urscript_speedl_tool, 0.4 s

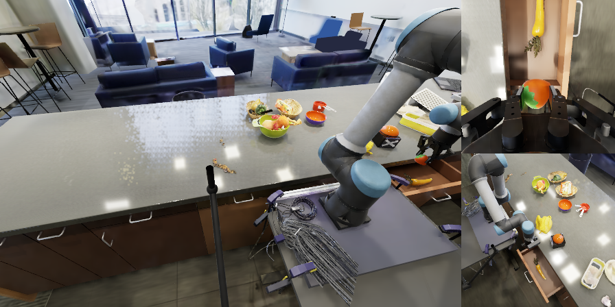R 926 607 626, 0 100 -1, 22 -1 -97, 35. Camera 721, 0 68 73, 100 0 0

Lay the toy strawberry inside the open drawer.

speedl(in_tool([0.001, -0.003, -0.001, 0.00, -0.01, 0.01]), a=5)
rq_move(254)
